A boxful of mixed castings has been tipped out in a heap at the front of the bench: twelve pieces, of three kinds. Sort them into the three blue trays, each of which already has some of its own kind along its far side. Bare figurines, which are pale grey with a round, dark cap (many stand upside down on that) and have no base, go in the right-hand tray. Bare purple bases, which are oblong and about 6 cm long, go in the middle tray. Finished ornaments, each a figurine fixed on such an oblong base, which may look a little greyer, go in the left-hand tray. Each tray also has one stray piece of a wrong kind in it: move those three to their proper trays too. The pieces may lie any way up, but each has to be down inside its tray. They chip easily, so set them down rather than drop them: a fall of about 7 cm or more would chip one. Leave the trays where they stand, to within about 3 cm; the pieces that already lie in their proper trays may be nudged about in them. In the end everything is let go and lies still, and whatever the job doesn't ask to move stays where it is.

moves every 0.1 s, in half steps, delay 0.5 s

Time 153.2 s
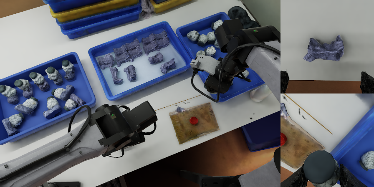C569 R560649313501600499548501588039 L482655265499600496593502535084

L494504497
L496504497
L496504499
L498504500
L498504500
hold
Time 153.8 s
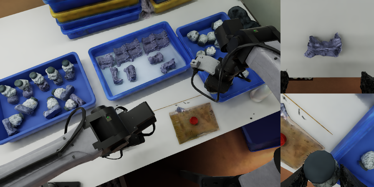C569 R560649313501600499548501588039 L482653264501600497594500535084

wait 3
R522500517502508500500 L500528502
R542500534500518500500 L500554502
R559502551500526500500 L503568505
R565510556496528499500 L516570512
R564520547490528499500 L524566518505500491500
R543520524488520498500 L527546520507500491500
R544518520488522500500 L525536520507500491500
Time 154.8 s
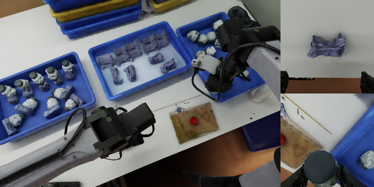C569 R563647315501600501551499586039 L480656263497600495594504535084

R548514521486524500500 L525528520507500491500
R560514535486530500500 L520532517505500493500
R548520521486524500500 L516526514505500493500
R544534514484526502500 L510534512
R542542514484526502500 L505542509
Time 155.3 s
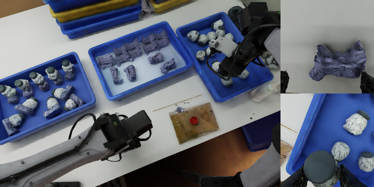C569 R575647328501600505564496576039 L479667262496600494593506535084

R550550529486530502500 L497548504
R542574516486534502500 L492542501497500506494
R526594500484534502500 L482534495497500510494
R507606493486534502500 L480524495496500512489
R499614496490526501500 L494508501499500504489
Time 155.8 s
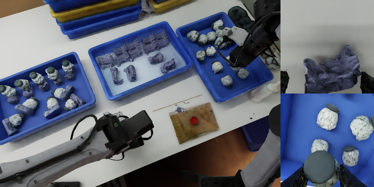C569 R586648338501600505576496565039 L483670264503600497594498535084

R498620500492520501500 L497504506500500502489
R498604500494512501500 L497504506500500502489
R497586504496508499500 L499502504500500502489
R496560501498506500500 L499500504500500502489
R496546497 L501498504502500500489
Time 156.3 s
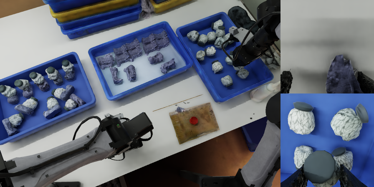C569 R593658341501600502586498551039 L482675263501600496594501535074

R495540491494502501517 L501472504502500500489
R496536487492502501517 L503446505502500498489
R494534485490502501512 L505424505500500498489
R494530485490502501500 L507408505503500496489
R495498489494502499500 L504424503503500494489
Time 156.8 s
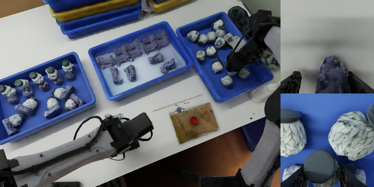C569 R593669343501600502589498545039 L481676263499600496594502535051

R497464490500500500500 L498448498503500494489
R499428492504500499500 L497470495503500496489
R499400492506500499500 L500478498503500496494
R499372494510500497500 L504478501503500494494
R500380500512500498500 L506478503503500492494
